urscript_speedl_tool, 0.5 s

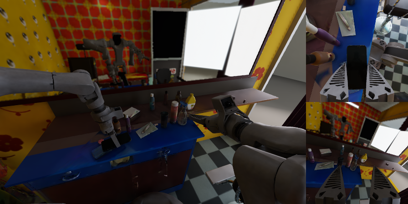R 240 313 442, -3 38 92, 94 -30 15, 119. L -221 536 466, 16 99 7, 48 -1 -88, 78. Base. Camera 614, 0 51 86, 100 0 0

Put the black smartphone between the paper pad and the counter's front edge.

speedl(in_tool([0.000, 0.000, 0.000, 0.00, 0.00, 0.00]), a=5) # right
rq_move(2) # right
speedl(in_tool([0.263, 0.071, 0.048, -0.04, 0.03, 0.43]), a=5) # left
rq_move(176) # left
set_base([0.000, 0.000, 0.000])
